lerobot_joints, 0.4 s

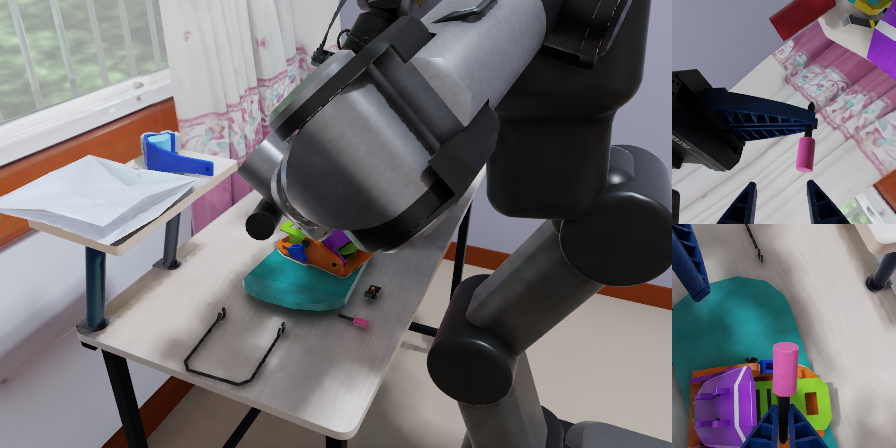R joints -49 -63 48 -131 117 -58 90, 337 -31 237, 26 55 -79, 95 -29 11, 5. L joints -21 75 -54 -120 -174 23 -9, 307 51 270, 30 -94 -18, 46 31 -83, 27. Camera -64 816 601, 35 -79 -50, -91 -41 0
{"right_j1.pos": -48.9, "right_j2.pos": -63.1, "right_j3.pos": 48.3, "right_j4.pos": -130.7, "right_j5.pos": 116.9, "right_j6.pos": -58.5, "right_j7.pos": 90.4, "right_grip.pos": 5, "left_j1.pos": -21.1, "left_j2.pos": 74.8, "left_j3.pos": -54.3, "left_j4.pos": -120.5, "left_j5.pos": -174.4, "left_j6.pos": 22.7, "left_j7.pos": -8.8, "left_grip.pos": 26}

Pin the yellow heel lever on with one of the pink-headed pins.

{"right_j1.pos": -48.0, "right_j2.pos": -62.6, "right_j3.pos": 46.7, "right_j4.pos": -130.6, "right_j5.pos": 117.3, "right_j6.pos": -57.8, "right_j7.pos": 94.2, "right_grip.pos": 0, "left_j1.pos": -28.2, "left_j2.pos": 70.4, "left_j3.pos": -57.8, "left_j4.pos": -110.1, "left_j5.pos": -175.2, "left_j6.pos": 28.8, "left_j7.pos": 6.3, "left_grip.pos": 25}
